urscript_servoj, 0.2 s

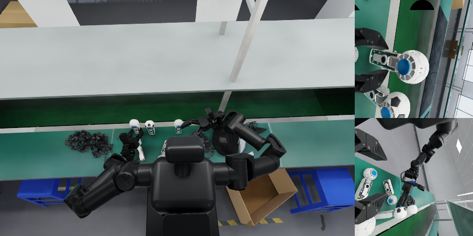R joints -28 -60 45 -117 -56 16 63, 295 -17 229, -32 92 -23, 93 27 -23, 81. L joints 51 57 7 -132 61 -2 29, 387 306 82, 86 -5 -50, 5 -98 18, 51. Camera -144 21 1290, 46 -1 -89, -2 -100 -1
servoj([-0.4962, -1.0511, 0.7770, -2.0400, -0.9808, 0.2816, 1.0973]) # right
rq_move(63) # right
servoj([0.8873, 0.9914, 0.1141, -2.3019, 1.0680, -0.0292, 0.5015]) # left
rq_move(133) # left

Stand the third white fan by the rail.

rq_move(62) # right
servoj([0.8944, 0.9954, 0.1166, -2.3031, 1.0669, -0.0259, 0.5051]) # left
rq_move(230) # left
